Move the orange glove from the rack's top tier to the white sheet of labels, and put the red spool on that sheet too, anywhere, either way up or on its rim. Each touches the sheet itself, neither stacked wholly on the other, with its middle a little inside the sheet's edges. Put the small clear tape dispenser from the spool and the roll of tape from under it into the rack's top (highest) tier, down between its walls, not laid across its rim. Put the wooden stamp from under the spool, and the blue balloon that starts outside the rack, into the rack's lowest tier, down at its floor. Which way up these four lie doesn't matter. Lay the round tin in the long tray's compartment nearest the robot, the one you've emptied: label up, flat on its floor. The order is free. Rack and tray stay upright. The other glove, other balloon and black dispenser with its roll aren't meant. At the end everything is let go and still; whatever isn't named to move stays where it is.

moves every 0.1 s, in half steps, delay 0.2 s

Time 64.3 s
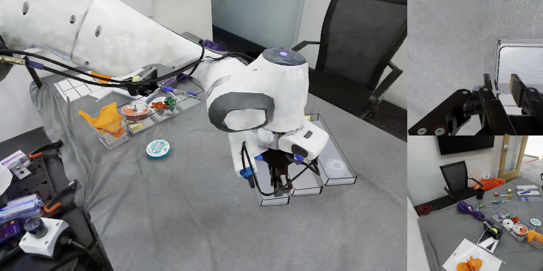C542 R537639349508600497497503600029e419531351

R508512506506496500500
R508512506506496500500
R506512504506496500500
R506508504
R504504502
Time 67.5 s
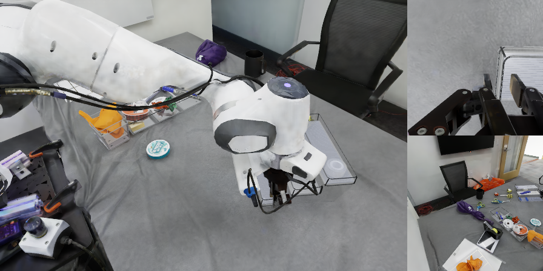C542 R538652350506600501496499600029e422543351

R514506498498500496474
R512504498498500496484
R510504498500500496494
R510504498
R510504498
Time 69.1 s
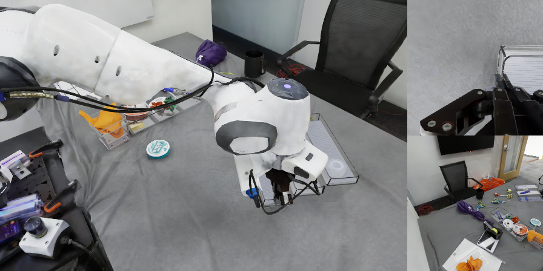C542 R540652350508600500495500600003e422544352

R498504500
R498504500
R498504500
R498504500
R498504500
R498504500
R498504500
R488504506500504500497
R478502512500508500497
R466502517500512500496
R454502523500516502496
R442502531500518504496
R431500537500518508496
R423500541500520510496
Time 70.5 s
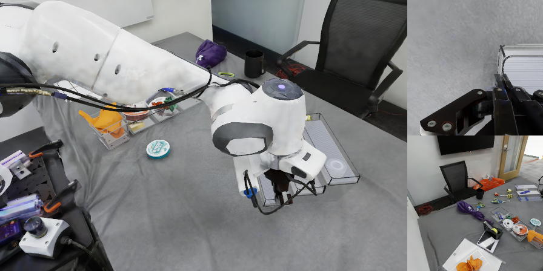C542 R540652350513599500499500600003e422542352

R417500543500518512496
R413500541500518512496
R411500539500518512496
R420500531500514512496
R420500529502514512496
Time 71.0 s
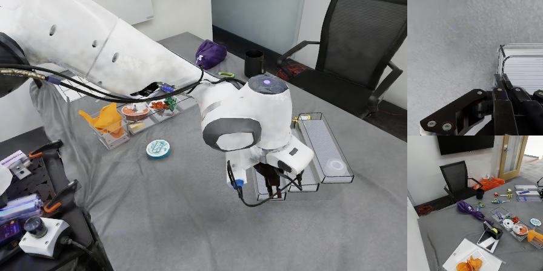C542 R536652354514599499506500600003e421536353

R422500527502514512496
R424500525502514512496
R430500523500510514496
R500500500500500500496
hold
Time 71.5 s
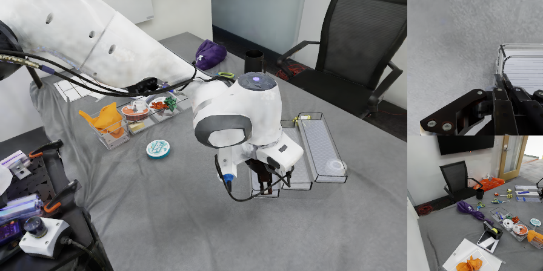C542 R533652357514599499511500599003e420532354

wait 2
R496496500
R492490502500502502496
R486488504
R482486506
R476484510498504504496
R470484512500506504496
R464484513500506504496
R458482515500508506496
R452484517500508506496
R446484519500510508496
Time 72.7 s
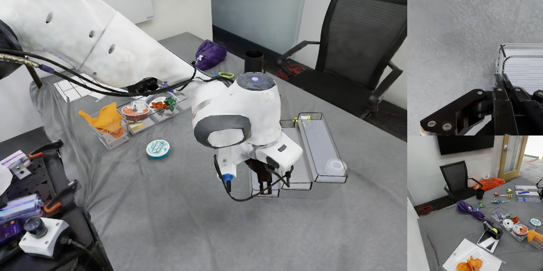C542 R533652357515599499511500599003e419531355

R442484519500510508496
R440484519500510510496
R444484517500508510496
R442486515500508510496
R442486515500508510496
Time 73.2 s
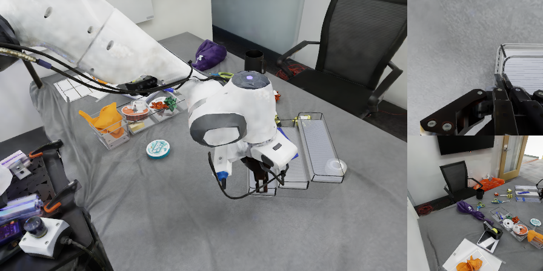C542 R531652359515599499513499599003e419529355

R444486513500508510496
R442488513500508510496
R442488513500508510496
R444488511500506510496
R448488509500506510496
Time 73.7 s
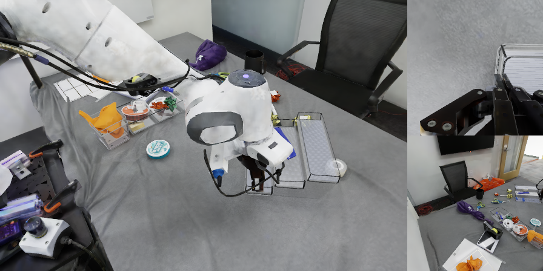C542 R529652360514599499515499599003e418527356

R450488509500506510496
R452488509498506510496
R452488507498506508496
R456488507498504508496
R464488503500502508496
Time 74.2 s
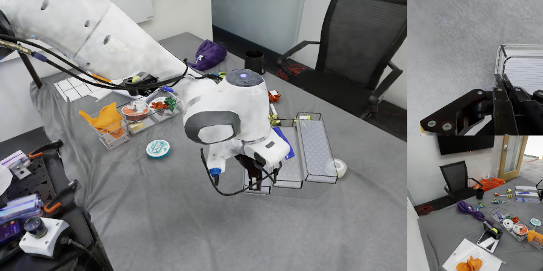C542 R527652361513599498517499599003e418526356

R476490500
R486492496
R496496496
hold
R504502500
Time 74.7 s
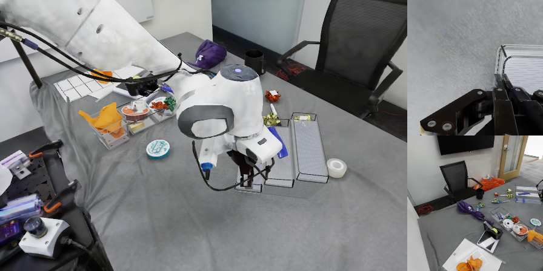C542 R522651361510599498518501598003e416522357

R506502500
R506502500
R506502500
R506502500
R506502500
R506502500
R506502500
R506502502
R506502502
R506502502
R506504502
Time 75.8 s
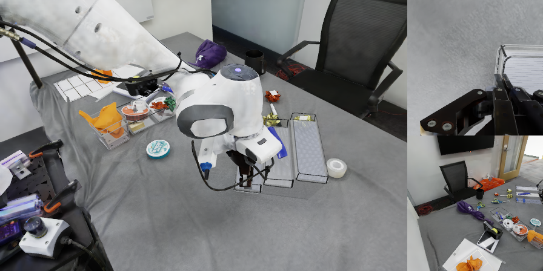C542 R521650361510600498518500598003e416522357

R506504502
R506504504
R504504504
R502502504
hold
hold
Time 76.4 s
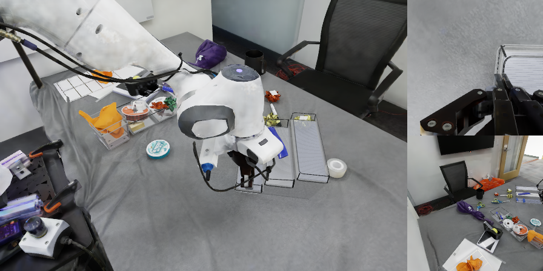C542 R522651361510599498518500598003e416522356

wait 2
R502504502
R504508502
R506510504
R506512504
R506508502498500498526
R504506502498500498526
R504502500498500498524
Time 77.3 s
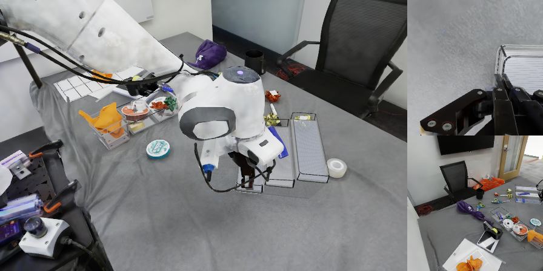C542 R523652361510600499518500598005e417523356

R502504498498500498515
R500506496498500500505
R498506496
R498506496
R500504496
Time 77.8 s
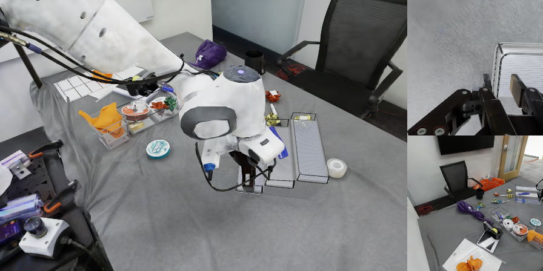C542 R523652362510599499517500598029e417524357

R500504496
R500502496
R502500496
hold
hold
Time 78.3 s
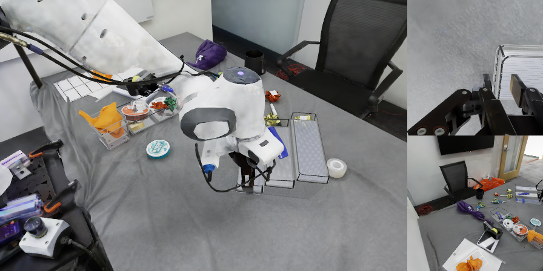C542 R523652362510600498517500599029e417524357

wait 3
R490480500
R482460500
R478420502
R474382504
R452374519500498502500
R427382535502494504500
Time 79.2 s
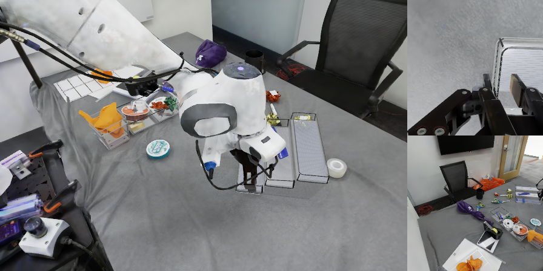C542 R525646361513599498517500599029e415520357

R403416555502490506540
R387448566502488506540
R383468568502486506540
R385476568502484502540
R389476566502484500536
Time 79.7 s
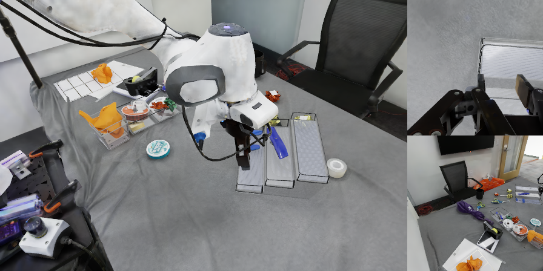C542 R518632369513599498513500599047e408508359

R393474562502484500526
R393470562500484498517
R395470560500484498507
R395470560500482498500
R395470560500482498500
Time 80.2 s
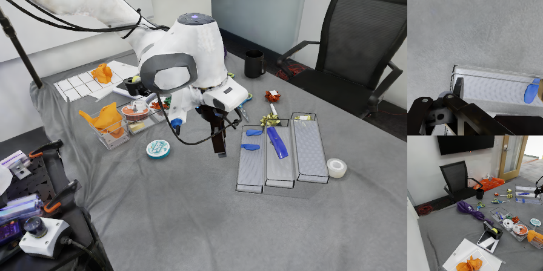C542 R503630383514599502503498600087e400498363

R395470558498482498500
R397470556498482498500
R399470557498482496500
R399470557498484496500
R401472555498484496500
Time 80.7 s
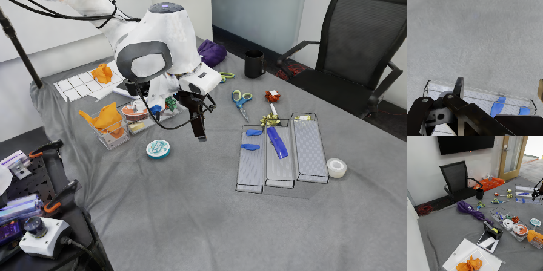C542 R489627397515599504493497600087e393491366

R401472555498486496500
R401472555498486496500
R403472555498486496500
R403472555498486496500
R403474555498488494500
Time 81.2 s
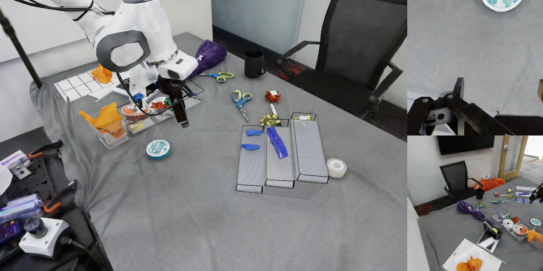C542 R477625408516598506483496598087e386487369

R405476553496488494500
R403478553496488494500
R403480553498488494500
R407480551498488494500
R407482549498486494500
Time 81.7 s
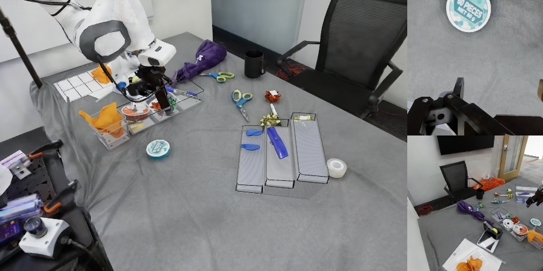C542 R462623423518598508473497596087e378483373

R409484549498486494500
R409486549498488494500
R409488551498488494500
R411488551498488494500
R413490551498488494500
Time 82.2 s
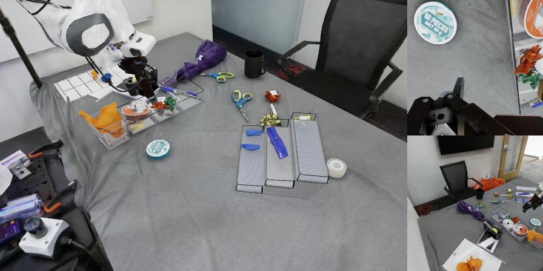C542 R449622436520598510464497593087e373481376

R413494549498488494500
R417498545498488494500
R425502539498490494500
R440500527498492496500
R456510513498496496500
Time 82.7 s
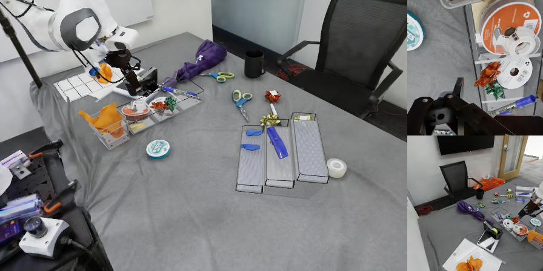C542 R435622448521597512455499589087e370480379

R470518502
R478526496
R482530496500500500500
R482528498
R486524500
